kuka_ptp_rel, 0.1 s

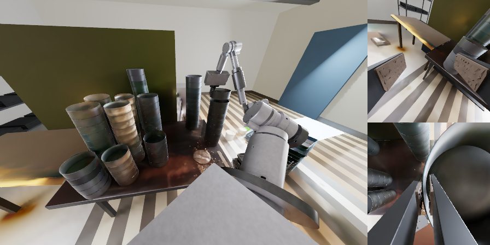R joints 124 -36 -51 -84 45 131 21, 526 -722 515, 31 -18 -93, -54 -84 -2, 6. L joints 132 127 -77 -136 1 28 -8, 437 431 262, 93 -2 -38, 10 -95 31, 78. Torso joints 260. Base. Head -40 32. Camera 62 -36 747, 64 -55 -54, -65 -76 1

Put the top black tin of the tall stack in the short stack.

R: PTP_REL {A1 3.03, A2 -1.05, A3 -2.61, A4 -1.31, A5 0.86, A6 1.15, A7 1.16}
R: GRIP(0.0)
SET_base({forward 0.0, left 0.0, turn_left -0.07})
